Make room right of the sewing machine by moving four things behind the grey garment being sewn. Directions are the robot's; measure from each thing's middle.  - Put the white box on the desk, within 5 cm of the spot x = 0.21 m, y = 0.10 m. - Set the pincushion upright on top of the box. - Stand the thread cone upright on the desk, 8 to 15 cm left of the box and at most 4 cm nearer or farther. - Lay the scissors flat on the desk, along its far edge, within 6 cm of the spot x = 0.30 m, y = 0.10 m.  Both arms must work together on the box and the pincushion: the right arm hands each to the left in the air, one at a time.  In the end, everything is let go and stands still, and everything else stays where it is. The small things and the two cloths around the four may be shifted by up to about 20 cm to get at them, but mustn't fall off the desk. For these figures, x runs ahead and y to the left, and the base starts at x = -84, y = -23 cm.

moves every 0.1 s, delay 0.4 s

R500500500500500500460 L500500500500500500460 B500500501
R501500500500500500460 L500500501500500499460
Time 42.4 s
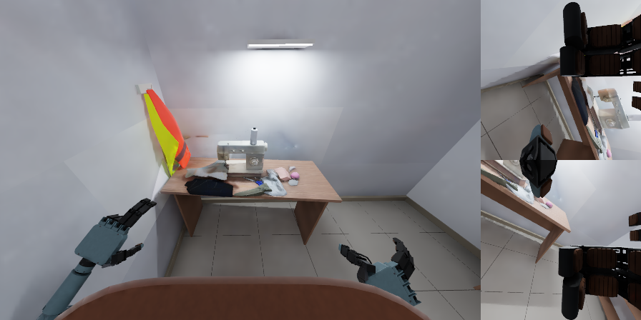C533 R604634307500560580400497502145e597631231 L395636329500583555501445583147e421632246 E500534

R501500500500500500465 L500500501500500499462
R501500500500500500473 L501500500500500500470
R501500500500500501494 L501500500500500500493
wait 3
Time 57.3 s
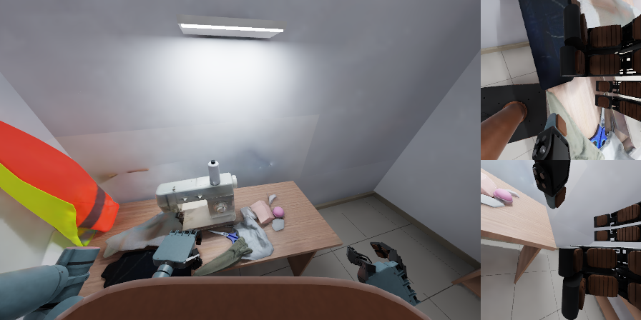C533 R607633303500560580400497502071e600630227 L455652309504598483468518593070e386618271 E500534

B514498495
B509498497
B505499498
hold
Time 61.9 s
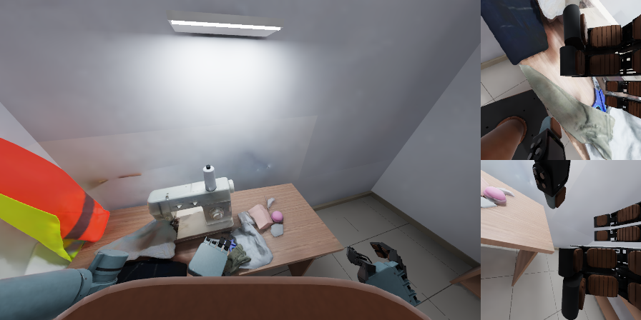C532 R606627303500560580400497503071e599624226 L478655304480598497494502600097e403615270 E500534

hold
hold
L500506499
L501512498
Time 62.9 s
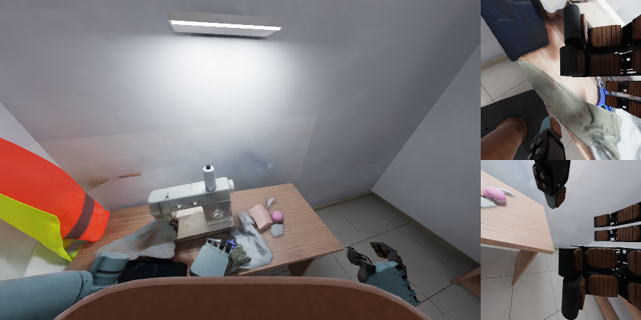C532 R606627303500560580400497503071e599624226 L479659303479598497494502600097e404616269 E500534

L500512500
L500511500
L500508500500501500493
L500506500500501500493
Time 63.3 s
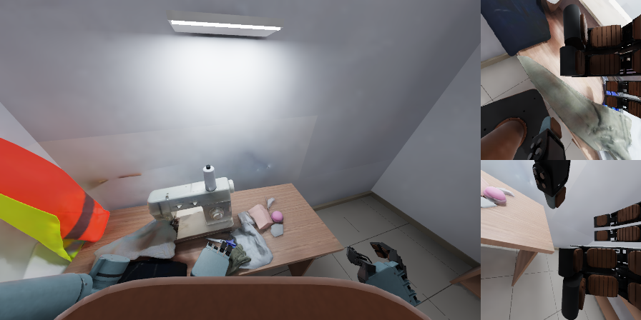C532 R606627303500560580400497503071e599624226 L479664303479598497494502600097e404617267 E500534

L499504501500500500479
L499501501500500500483
L500500501500500500480
L500501501500500500484
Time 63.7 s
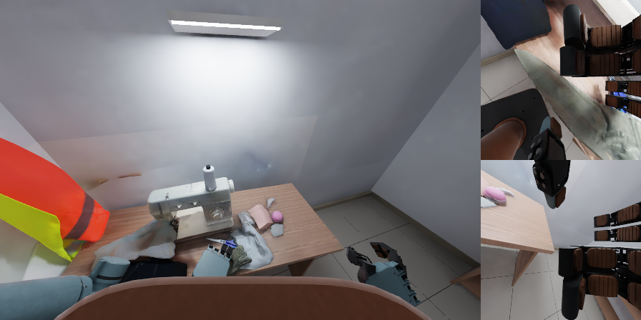C532 R606627303500560580400497503071e599624226 L479667303480598497495502600095e404617266 E500534

L499501501500500500477
L499500502500500500483
L499500502500500500481
L499501501500500500489
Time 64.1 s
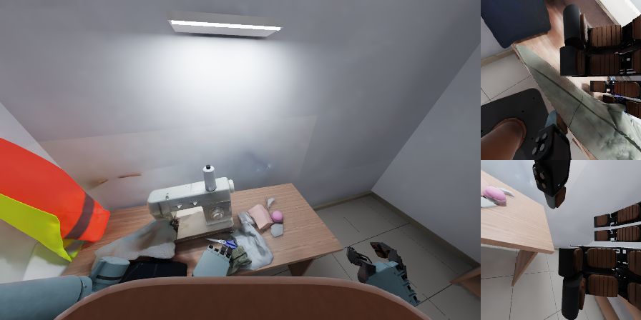C532 R606627303500560580400497503071e599624226 L479668303480598498495502600063e404617266 E500534

L500499500500500501495
L500496500
L500491501
L499488502500500500505
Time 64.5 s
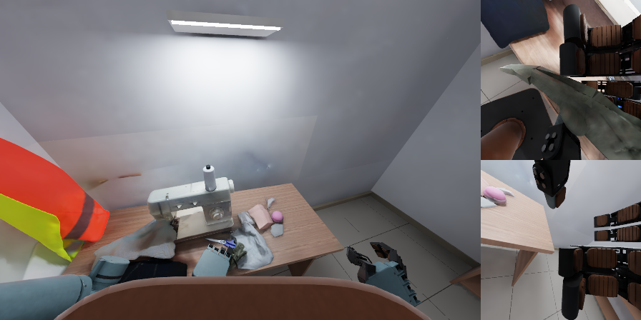C532 R606627303500560580400497503071e599624226 L479668304481598498496501600036e404617266 E500534

L500489501
L500489501
L500487501
L500490502
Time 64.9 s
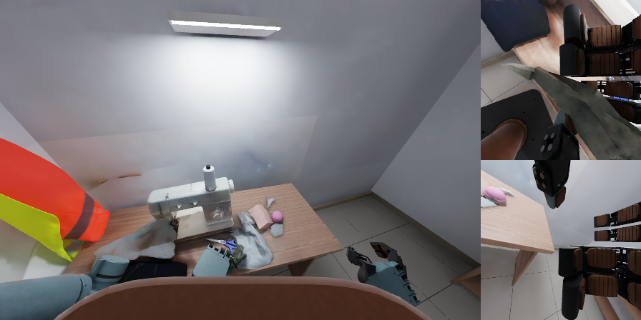C532 R606627303500560580400497503071e599624226 L479666303479598497496502600025e403617267 E500534

L500490502
L500487501
L500489501
L500489501
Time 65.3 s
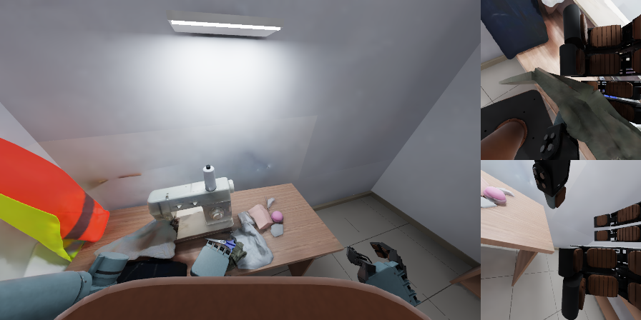C532 R606627303500560580400497503071e599624226 L479661303479598497496502600026e403616269 E500534

L500487501
L500489501
L500489502
L500487502
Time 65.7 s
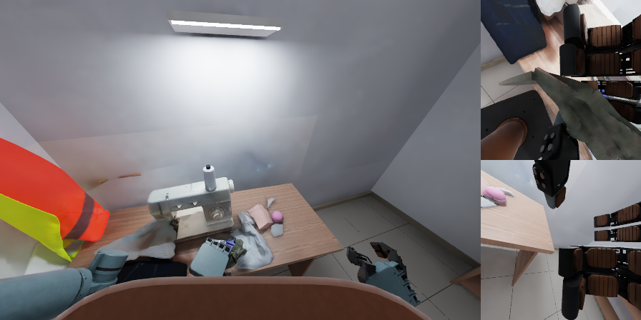C532 R606627303500560580400497503071e599624226 L478657304479598497496502600026e403615270 E500534

L500490501
L500496500
hold
hold
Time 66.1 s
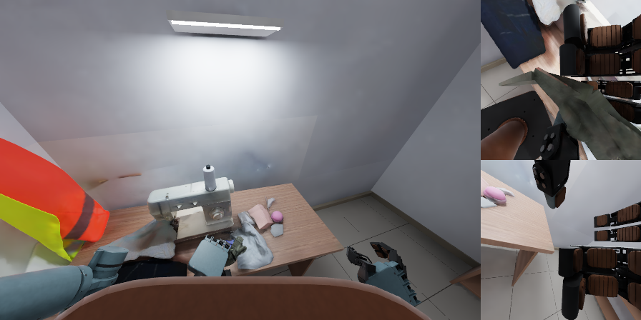C532 R606627303500560580400497503071e599624226 L478652304479598497496502600026e403614272 E500534

hold
L495497501500501500500
L490494502500503500500
L487494503500504500500
L486494503500504500500
